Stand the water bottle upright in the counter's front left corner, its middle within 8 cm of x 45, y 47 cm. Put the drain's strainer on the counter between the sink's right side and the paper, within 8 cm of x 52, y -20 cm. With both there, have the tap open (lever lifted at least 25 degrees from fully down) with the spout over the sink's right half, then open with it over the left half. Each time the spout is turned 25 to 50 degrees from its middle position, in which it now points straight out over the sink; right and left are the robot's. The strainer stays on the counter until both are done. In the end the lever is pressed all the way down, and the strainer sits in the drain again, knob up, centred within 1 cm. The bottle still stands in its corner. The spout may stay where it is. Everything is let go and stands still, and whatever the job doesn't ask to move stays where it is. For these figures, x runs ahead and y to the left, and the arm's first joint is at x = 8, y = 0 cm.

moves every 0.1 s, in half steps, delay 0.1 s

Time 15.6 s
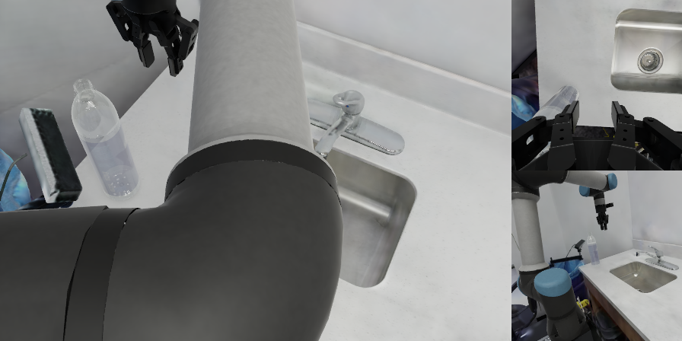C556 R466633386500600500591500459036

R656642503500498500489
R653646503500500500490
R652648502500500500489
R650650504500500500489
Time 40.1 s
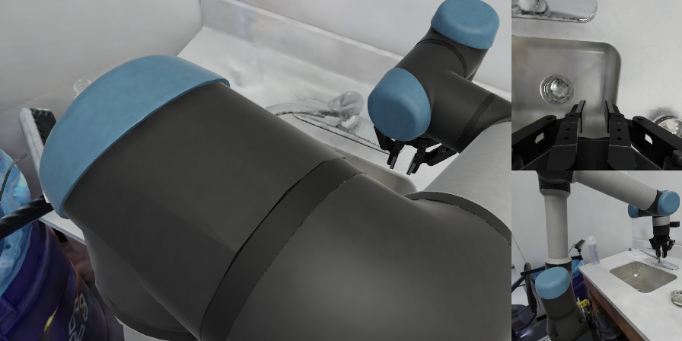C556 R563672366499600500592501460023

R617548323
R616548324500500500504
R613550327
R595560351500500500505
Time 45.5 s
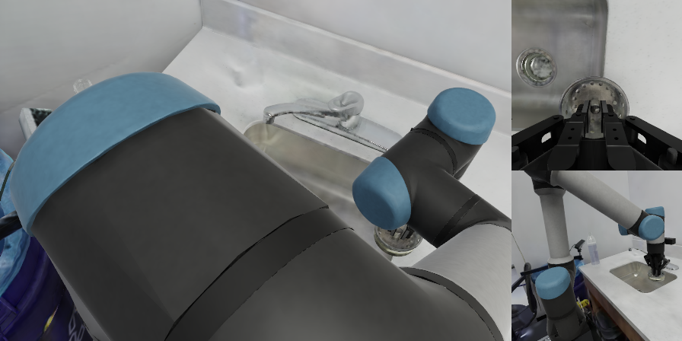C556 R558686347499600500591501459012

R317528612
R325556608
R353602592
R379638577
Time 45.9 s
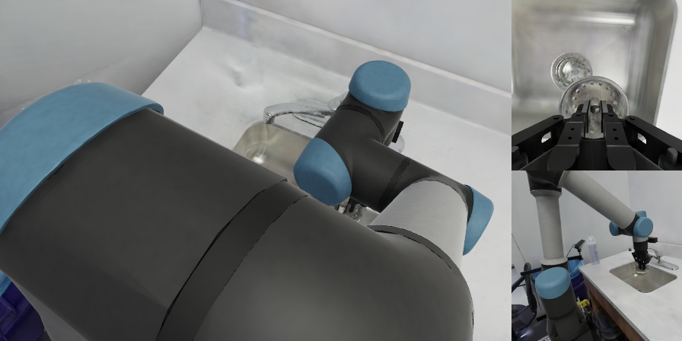C556 R536689360499600500591500459012

R417670553
R445692533
R468704519
R481708508
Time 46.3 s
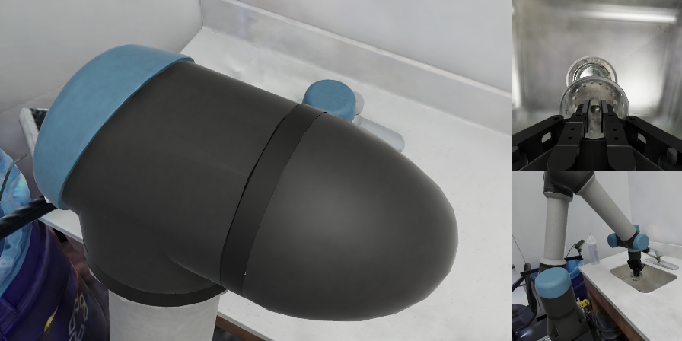C556 R525708367500600500591500459012

R488686503
R493660500
R494628498
R496602499
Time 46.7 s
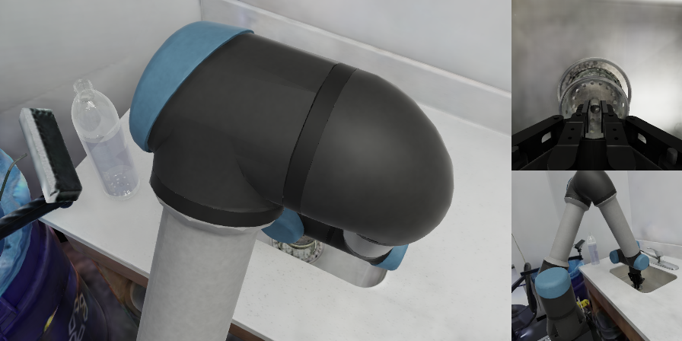C556 R523731368500600500591500459012

R497582500
R498570503
R498548503
R498532503
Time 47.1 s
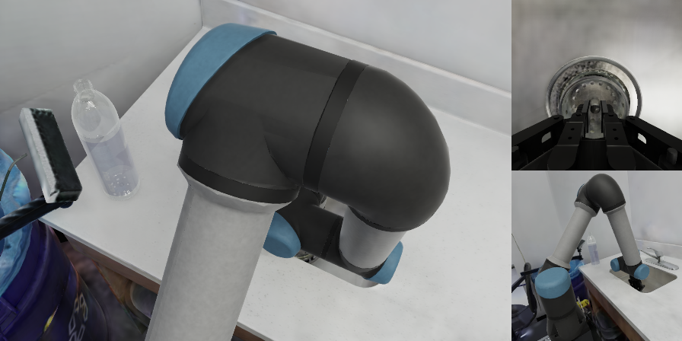C556 R523742367500600500591500459012

R498516503500498500516
R499508504500498500516
R499504504500498500516
R499502504500500500516
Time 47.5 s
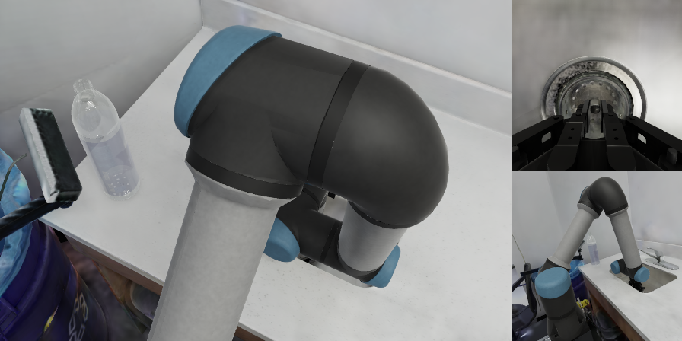C556 R523745367500600500591500459016

R499500504500500500507
hold
hold
hold
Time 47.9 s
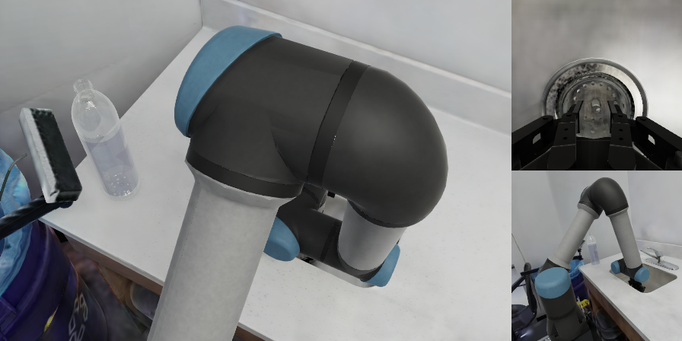C556 R523745368500600500591500459028

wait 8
R500474500
R500450500
R500402497
R500364497
R498330493500500500519
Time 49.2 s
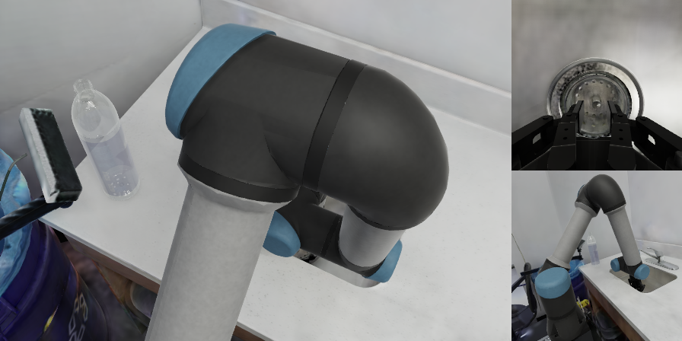C556 R523740368500600500591500459028

R496306489500500500519
R494294485500500500537
R493286482501500498536
R492292481501500498537
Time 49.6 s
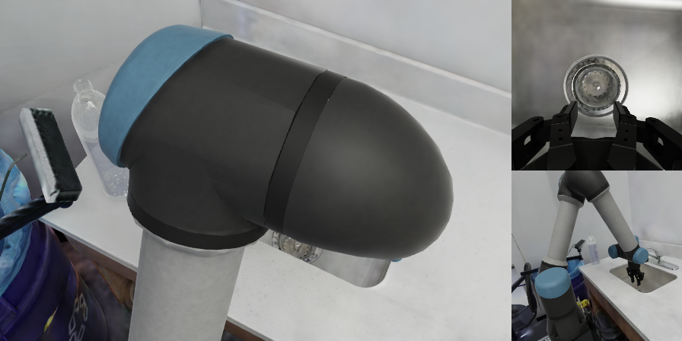C556 R522718367500600500591500459045

R493300482501500498532
R494334485500500500524
R494366488500500500520
R496410492500500500506
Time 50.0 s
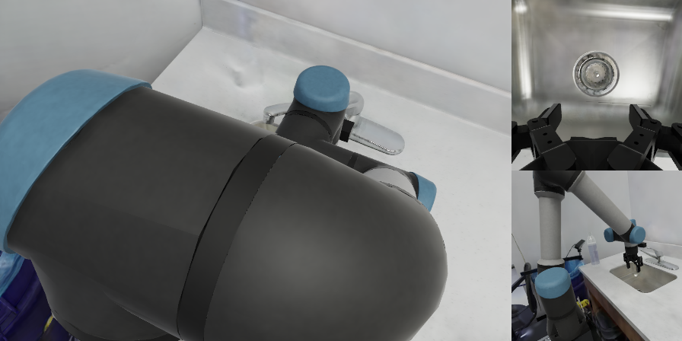C556 R522695365500600500591500459079

R498444496500500500506
R500468500
R502482501
R500490503
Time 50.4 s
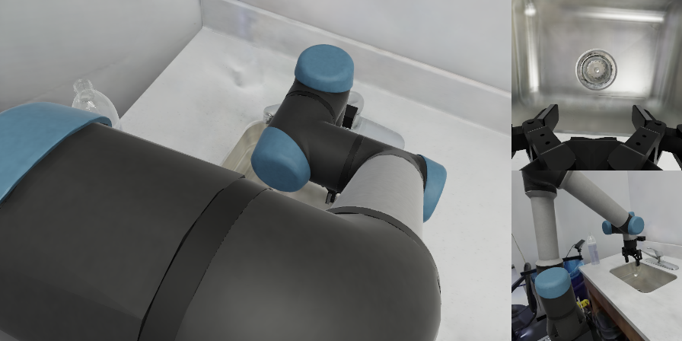C556 R521687364500600499591500459085

R500494503
R500496503
hold
hold
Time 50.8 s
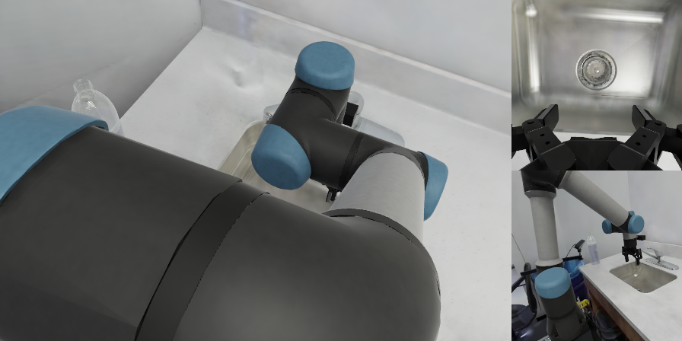C556 R521686364500600499591500459085

hold
hold
hold
hold
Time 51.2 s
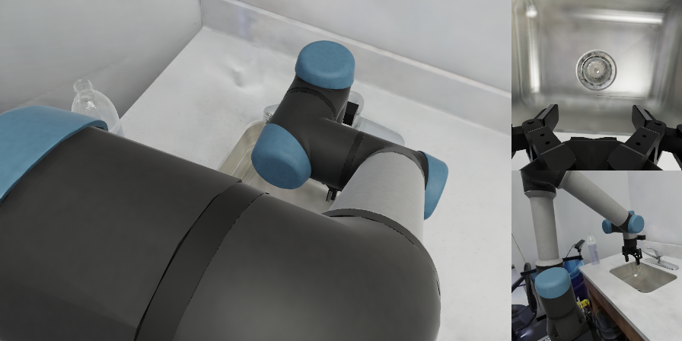C556 R521685365500600500591500459085

hold
hold
hold
hold
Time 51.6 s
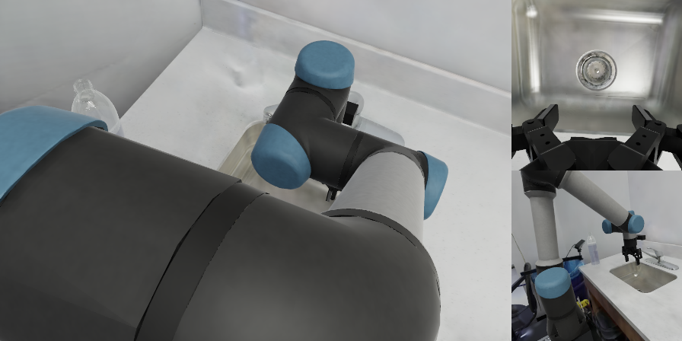C556 R521685365500600500591500459085

hold
hold
hold
hold
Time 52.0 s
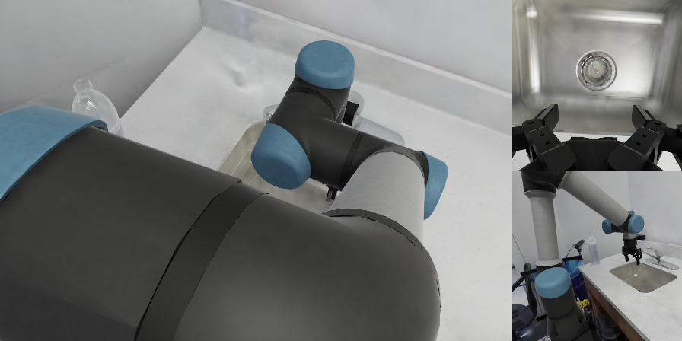C556 R521685365500600500591500459085

done
